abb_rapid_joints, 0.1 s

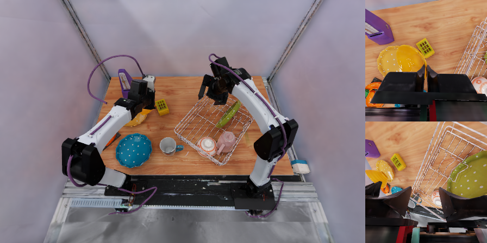R joints 26 107 111 -63 1 40, 390 -94 220, 47 21 -86, -16 -94 -31, 82. L joints -18 85 67 -22 -4 -6, 397 187 181, 75 -17 -64, -19 -98 4, 5. Camera -113 11 855, 51 3 -86, 2 -100 -2
T_ROB_R: MoveAbsJ [26.1,107.4,110.9,-62.6,1.0,40.2], vmax, fine, tool0;
T_ROB_R: g_MoveTo 81.8;
T_ROB_L: MoveAbsJ [-18.1,84.6,67.5,-22.4,-4.2,-5.7], vmax, fine, tool0;
T_ROB_L: g_MoveTo 4.9;

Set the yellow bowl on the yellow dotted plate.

T_ROB_R: MoveAbsJ [28.6,103.1,107.9,-63.7,15.9,37.4], vmax, fine, tool0;
T_ROB_R: g_MoveTo 81.5;
T_ROB_L: MoveAbsJ [-15.7,93.7,73.9,-33.7,-16.3,4.2], vmax, fine, tool0;
T_ROB_L: g_MoveTo 0.0;
